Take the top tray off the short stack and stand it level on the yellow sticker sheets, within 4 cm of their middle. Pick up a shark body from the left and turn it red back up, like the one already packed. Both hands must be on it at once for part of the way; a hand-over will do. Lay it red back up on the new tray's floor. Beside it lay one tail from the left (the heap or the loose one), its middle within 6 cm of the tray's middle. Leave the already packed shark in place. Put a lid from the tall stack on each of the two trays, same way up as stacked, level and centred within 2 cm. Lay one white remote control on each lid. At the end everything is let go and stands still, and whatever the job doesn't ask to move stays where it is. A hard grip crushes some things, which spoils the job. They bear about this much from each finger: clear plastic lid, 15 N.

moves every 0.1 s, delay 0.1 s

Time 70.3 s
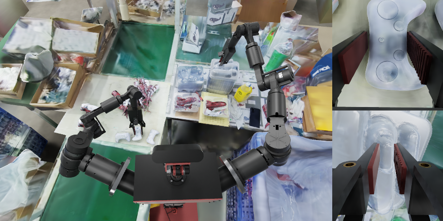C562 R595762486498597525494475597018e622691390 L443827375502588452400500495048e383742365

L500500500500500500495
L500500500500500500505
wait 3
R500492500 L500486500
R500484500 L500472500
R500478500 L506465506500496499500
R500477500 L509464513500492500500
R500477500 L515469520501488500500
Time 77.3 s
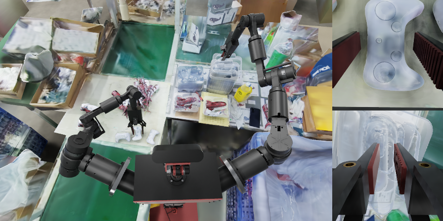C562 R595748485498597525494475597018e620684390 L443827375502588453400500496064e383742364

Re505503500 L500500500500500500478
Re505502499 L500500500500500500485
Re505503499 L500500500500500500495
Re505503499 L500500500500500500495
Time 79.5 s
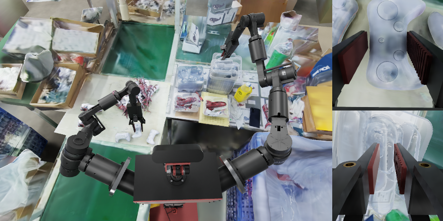C562 R595747485498597526494474596018e621685390 L445815377505588453400500491048e382739367

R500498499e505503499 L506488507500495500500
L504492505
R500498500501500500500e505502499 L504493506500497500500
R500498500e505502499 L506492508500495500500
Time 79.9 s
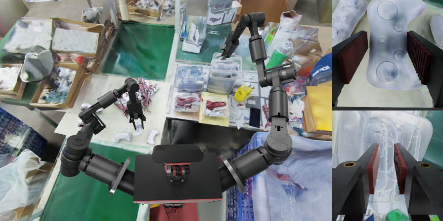C562 R595746485498596527494473596018e621685390 L447811380507588453401500485048e383737368

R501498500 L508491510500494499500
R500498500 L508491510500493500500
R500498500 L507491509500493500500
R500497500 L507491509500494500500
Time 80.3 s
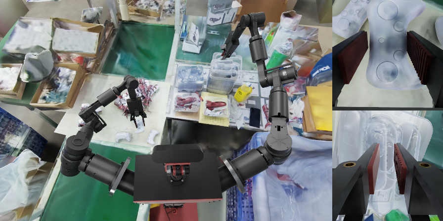C562 R595745485498596527494473596018e622685390 L450807383511588454403500476048e384736369

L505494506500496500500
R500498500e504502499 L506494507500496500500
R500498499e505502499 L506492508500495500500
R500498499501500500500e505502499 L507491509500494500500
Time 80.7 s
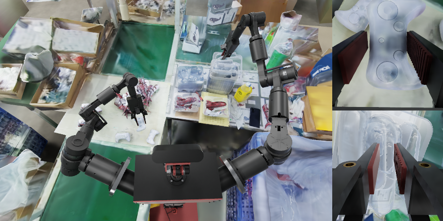C562 R595745485498596527494473596018e622685390 L452804387514588455405500469048e385734371

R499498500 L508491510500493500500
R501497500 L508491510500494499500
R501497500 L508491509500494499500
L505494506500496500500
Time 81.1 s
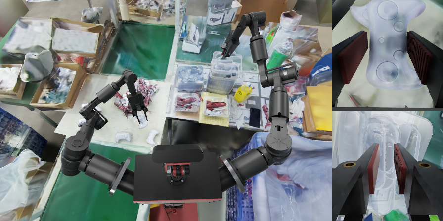C562 R594743485498596528494472596018e623685390 L455801390519588457408500460048e385732372

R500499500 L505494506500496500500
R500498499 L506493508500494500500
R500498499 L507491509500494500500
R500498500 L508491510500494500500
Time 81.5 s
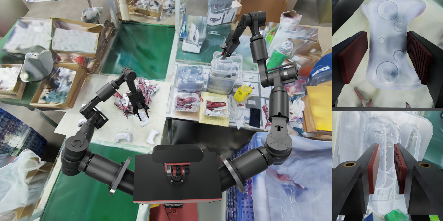C562 R595743484498596527494473596018e623684390 L457798393522588458411500453048e386731373

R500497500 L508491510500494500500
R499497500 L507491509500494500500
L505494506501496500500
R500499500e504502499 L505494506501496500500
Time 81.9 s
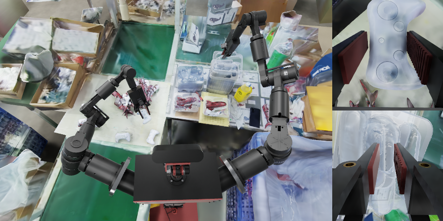C562 R594742485498596528494472596018e623684390 L460795397525588460416500446048e387729374

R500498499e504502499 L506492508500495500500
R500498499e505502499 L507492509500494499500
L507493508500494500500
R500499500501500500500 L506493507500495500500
